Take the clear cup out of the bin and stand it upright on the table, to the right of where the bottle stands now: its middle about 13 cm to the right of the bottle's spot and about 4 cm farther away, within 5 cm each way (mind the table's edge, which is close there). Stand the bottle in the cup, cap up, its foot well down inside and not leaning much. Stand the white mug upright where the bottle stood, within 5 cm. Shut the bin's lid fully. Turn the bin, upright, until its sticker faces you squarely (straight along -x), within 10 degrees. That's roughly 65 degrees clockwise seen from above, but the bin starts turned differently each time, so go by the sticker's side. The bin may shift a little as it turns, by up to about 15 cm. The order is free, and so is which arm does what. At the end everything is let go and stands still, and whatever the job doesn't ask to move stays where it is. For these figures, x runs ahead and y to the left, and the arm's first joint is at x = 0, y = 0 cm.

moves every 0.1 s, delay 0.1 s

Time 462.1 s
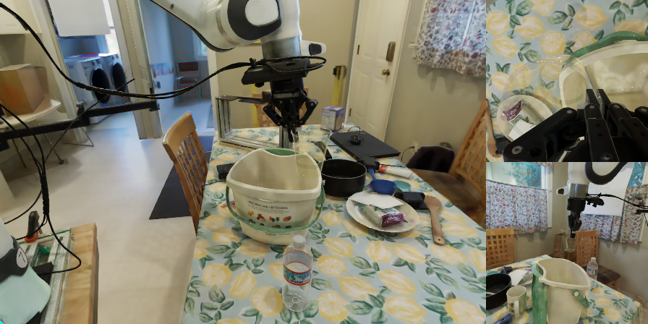C526 R530561401515599492411517542002e417462355

R509499460501482499497
R510500457501482499497
R510499456501481499497
R511499457502482499497
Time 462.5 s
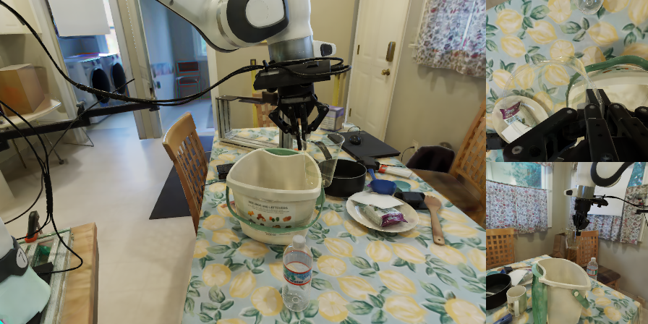C526 R532561388515599495405516525002e416461351

R512500457502481498497
R512501456501481498497
R511501460501482498497
R511504460501481498497
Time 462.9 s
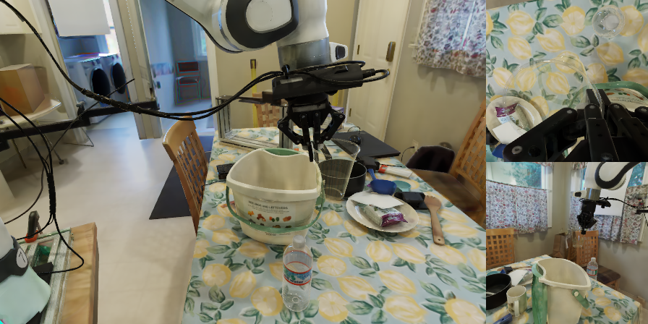C526 R535561374515599498401516507002e415460347

R512507460501479498497
R511508466501482498497
R512513466501481498497
R513517466500479498497
